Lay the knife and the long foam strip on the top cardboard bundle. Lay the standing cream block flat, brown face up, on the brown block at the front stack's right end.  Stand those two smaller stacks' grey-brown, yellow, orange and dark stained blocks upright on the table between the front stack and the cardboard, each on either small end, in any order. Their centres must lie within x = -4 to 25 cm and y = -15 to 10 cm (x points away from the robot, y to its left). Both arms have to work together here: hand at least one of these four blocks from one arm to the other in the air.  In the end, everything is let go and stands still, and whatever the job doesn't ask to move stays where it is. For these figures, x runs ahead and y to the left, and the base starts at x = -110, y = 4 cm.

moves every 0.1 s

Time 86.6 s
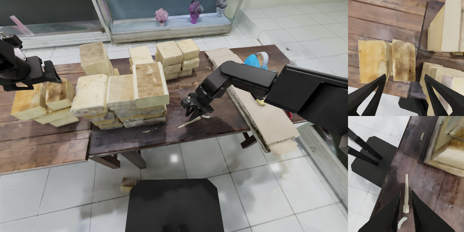C560 R516624320457586474450501587023e595553300 L390588333486593535593500536084e370508256

hold
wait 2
R492507496 L496508506
R485513493 L492516511
R483514489498500500500 L488517510498498500500
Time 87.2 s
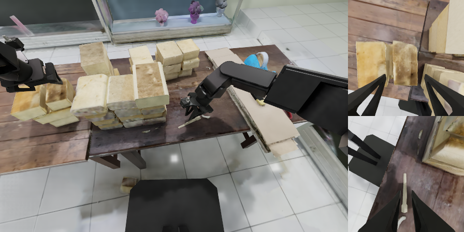C560 R515625321457587477451499587023e594554300 L388591334487593535593500536084e370509257

R481515486 L494514508
R484516488498501501500 L498512505
R488515490 L500514502
R491514491 L501511502
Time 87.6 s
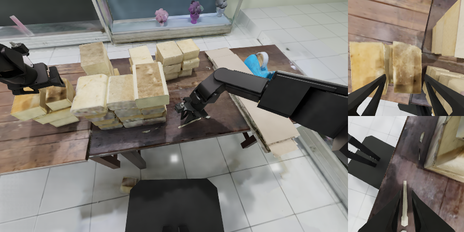C560 R511629318456587477451499587023e592557300 L387596335487593534593500537084e371511259

R491511492 L501508503
R492511494 L501504502
R495513495 L501502502
R496514495 L502500502
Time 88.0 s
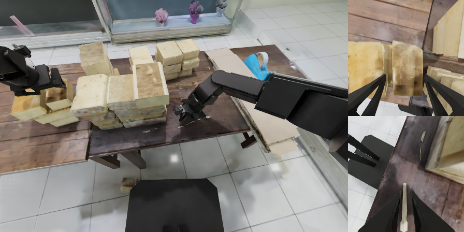C560 R510631318456587477451499587023e590558300 L387597336487593534593500537084e371512260

R496514494 L502500502
R495511494 L502501502
R495508494 L502501502
R496506495 L501500502
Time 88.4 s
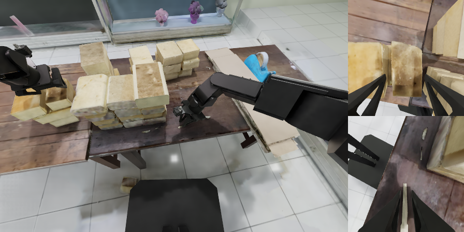C560 R510633318457587477451499587023e590559300 L387597336487593534593500537084e371512261

R496506495 L500500501
R496506495
R496506495
R496504496
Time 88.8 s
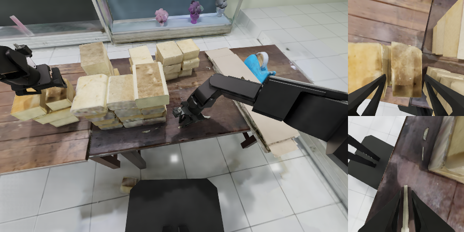C560 R509634317456587476451500587023e589560299 L387598336487593534593500537084e371512261

R498502498
hold
R499503499
R499505500
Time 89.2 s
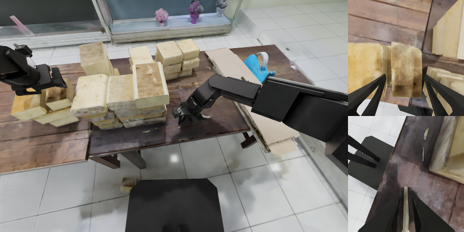C560 R509635317456586475452500587023e589560299 L387598336487593534593500537084e371512261

R499506500
R500505500
R501505499
R500500500
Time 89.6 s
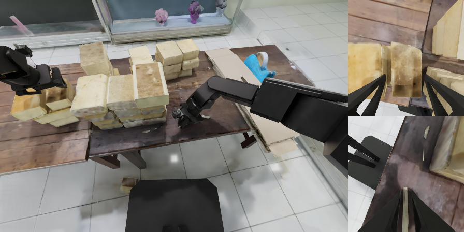C560 R508636317456586475451500587023e588561299 L387598336487593534593500537084e371512261

hold
hold
R500499500
R501498500
hold
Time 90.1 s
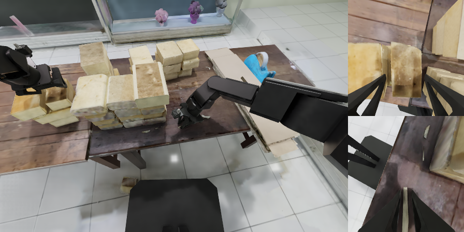C560 R508636317456586476452500587023e588561299 L387598336487593534593500537084e371512261

R501500500
R501502500
R500502500500500501495
R501502500500500500495
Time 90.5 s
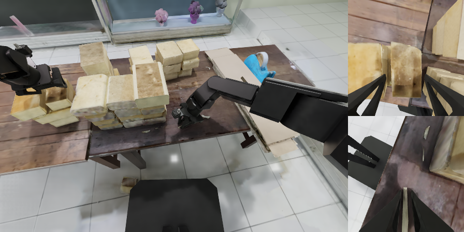C560 R508636317455586475451500587021e588561299 L387598336487593534593500537084e371512261

R501502500500500500495
R500502500500501500495
R501502500500501499495
R501502500500501499495
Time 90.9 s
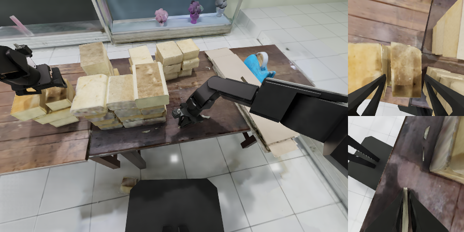C560 R508636317455586475451500587014e588561299 L387598336487593534593500537084e371512261

R501502500500500500495
R501502499500500500495
R501502500500500499495
R501502500500500499495
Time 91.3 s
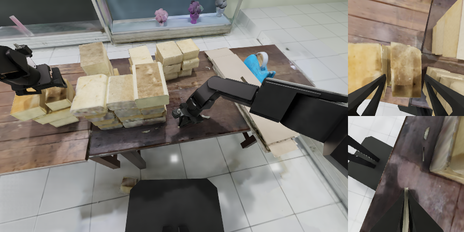C560 R508636317455586475451500587007e588561299 L387598336487593534593500537084e371512261

R501501500500501499495
R501502500500501499495
R501502500500500500495
R501502500500500500507
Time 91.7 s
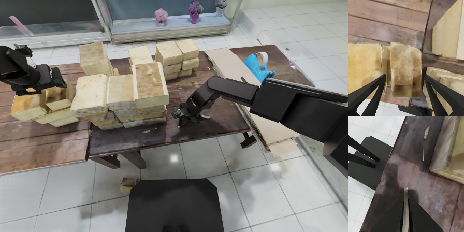C560 R508636317455586475451500587007e588561299 L387598336487593534593500537084e371512261

R502502500
R502502500
hold
R501502500
R501502500
R501502500
R501502500
R508489503 L500505499
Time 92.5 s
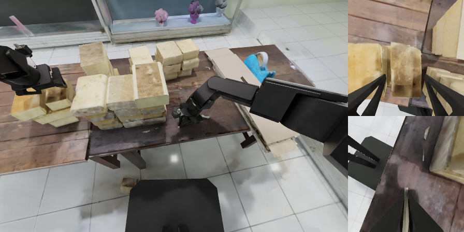C560 R508636317455586475451500587007e588561299 L387598336487593534593500536084e371512261

R515476506 L501510500
R516470509 L500512499
R525469515503503500500 L501511501500499500500
R528469515503506501500 L501511501
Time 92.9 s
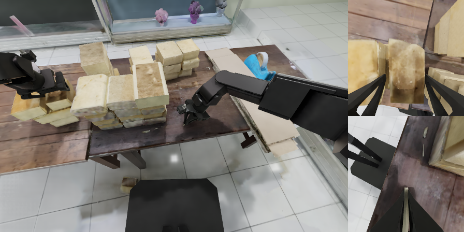C560 R515630318456586475454503589007e594557298 L387602336486593534593500537084e372514262

R529474512503506501500 L501510501
R532480510502508501500 L500509501
R533482509502509501500 L500508502
R538485508502511501500 L501510501
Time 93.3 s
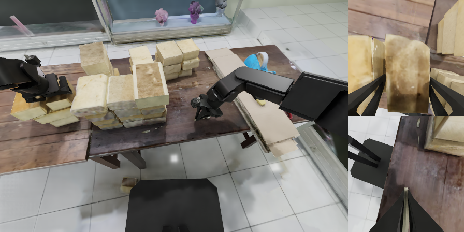C560 R527625321453587482466502594007e605553294 L387607335486593534593500537084e372516264

R526488505502507501500 L501506502
R525489502501506501500 L501502502
R527490501501508501500 L500498503
R537489502501511501500e529494474 L501498502
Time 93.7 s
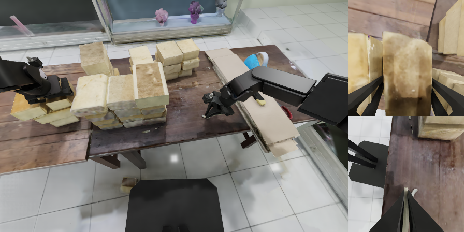C560 R536623323451586487476501597007e612551289 L387608336486593534593501537084e372516264

R530492502501508500500e522496479 L501499502
R525491501500508501500 L501498502501499500495
R526489502501509502500 L500499502501500500495
R537488503502511501500 L501500500500500500495
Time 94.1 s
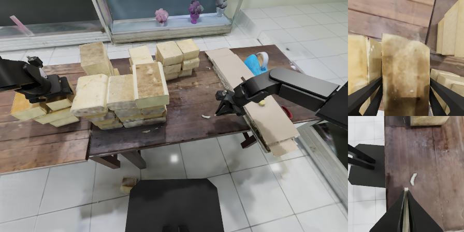C560 R550622325450587495491501600007e621549281 L387608336486593534593500537079e373516264

R531492502501507500500 L499500499500500500495
R525491501500507501500 L500500500500500500495
R526490504501509501500 L500500500500500500495
R539490504501512500500 L500500500500500500495
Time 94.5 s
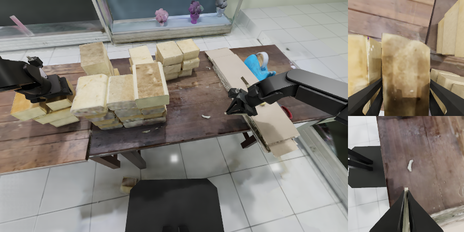C560 R561621326450587501504501600007e626545275 L387608336486593534593500537072e373516264

R531491502501508500500 L500500500500500500495
R527491502501507500500 L500499500500500500495
R530491504501510501500 L499499500500500500495
R541490505500513500500 L499499500500500500495
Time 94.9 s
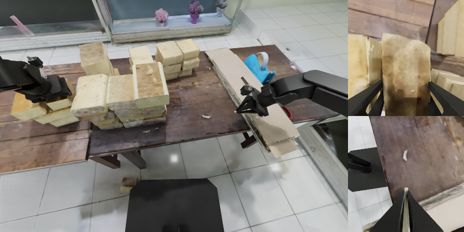C560 R571619327450586507515501599007e631542269 L387608336486593534593500537066e373516264

R535493504500509499500 L499499500500500500495
R531492505501509500500 L499499500501500500495
R532492505501510500500 L499499500501500500508
R542491504500512500500
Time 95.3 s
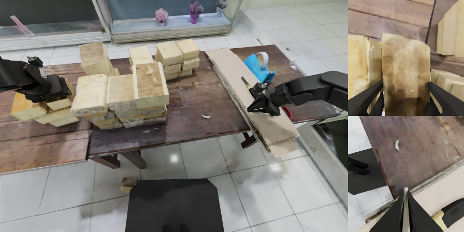C560 R583618328451586513528501596007e634539264 L387608336486593535593500537065e373516264

R534492504501510499500e508494484
R531494504501510499500e507496486
R527496503501510501500
R532495504501510500500
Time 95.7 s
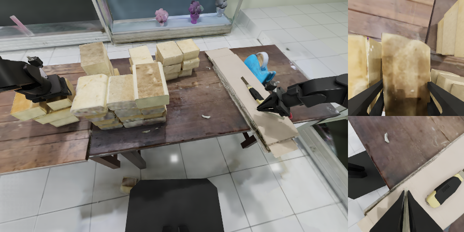C560 R593618329454586520540501592007e637538260 L388608336486593535593500537065e373516264

R527494503501508499500
R515500503501504500500
R505506502
R507509501
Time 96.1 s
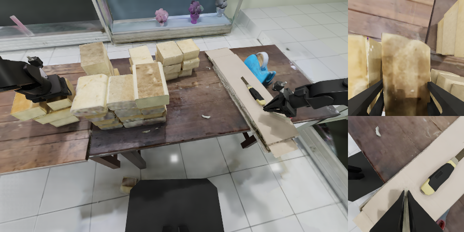C560 R600620330456587523546500589007e637537259 L388608336486593535593500537065e373516264

R502508501
R499505502
R499504502
R499504501
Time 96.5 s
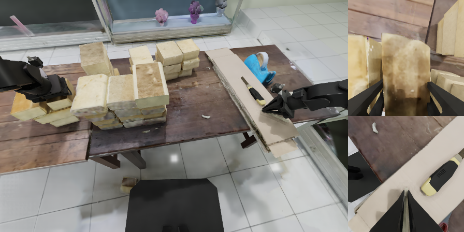C560 R600623330455586523546500589007e637539260 L388608336486593535593500537065e373516264

R499505500
R498505501
R498502502
R498499502
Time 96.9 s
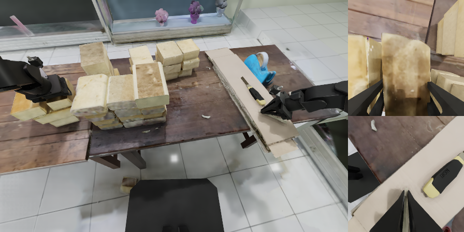C560 R600625330455586523546500589007e636540260 L388608336486593535593500537065e373516264

R499498501
R500498501
R500498501
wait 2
R499499500500500500516
R499499500500500500516
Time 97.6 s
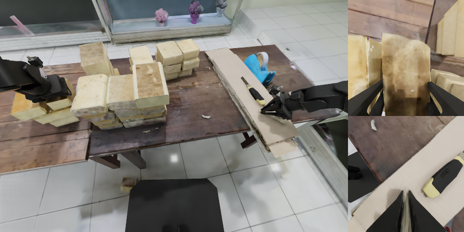C560 R600625330455586523546500589016e636540260 L387608336486593535593500537065e373516264

R499498500500500500510
R499498500
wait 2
L500485500
L500470500
